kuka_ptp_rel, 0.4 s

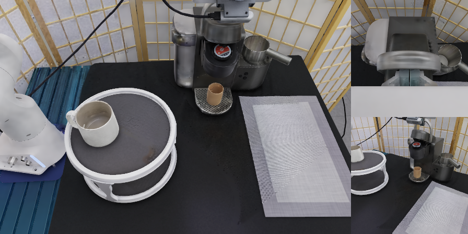R joints 1 6 9 -108 38 116 129, 584 206 387, 1 58 -81, 100 -2 0, 1. Camera 408 -444 785, 3 58 -81, 100 -5 0

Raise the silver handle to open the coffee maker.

PTP_REL {A1 1.76, A2 0.92, A3 0.80, A4 1.63, A5 -3.95, A6 0.61, A7 3.94}
GRIP(0.8)
